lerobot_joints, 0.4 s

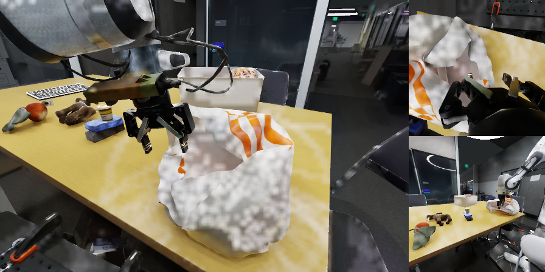R joints 22 -18 -31 -159 -35 143 11, 374 -69 96, 3 -19 -98, -16 97 -20, 83. Camera 52 -302 336, 81 36 -46, 41 -91 1
{"j1.pos": 22.0, "j2.pos": -17.8, "j3.pos": -30.5, "j4.pos": -159.4, "j5.pos": -34.6, "j6.pos": 142.7, "j7.pos": 10.9, "grip.pos": 100}

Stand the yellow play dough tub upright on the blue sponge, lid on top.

{"j1.pos": 21.8, "j2.pos": -14.8, "j3.pos": -31.5, "j4.pos": -160.3, "j5.pos": -35.3, "j6.pos": 147.3, "j7.pos": 11.6, "grip.pos": 100}
